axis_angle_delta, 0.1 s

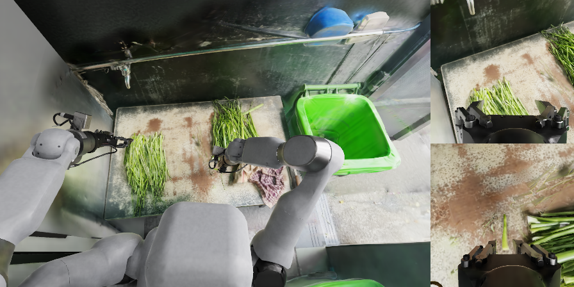R 405 -59 20, 3 25 -97, 99 -13 0, 28. L 412 326 337, 52 -16 -84, -26 -97 3, 88. Camera 54 -50 1112, 41 1 -91, 6 -100 1

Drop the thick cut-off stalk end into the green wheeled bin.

right position: 0.1 0.4 -0.9; rotation: 0.92 0.21 -0.32 0.2; gripper: 2.4
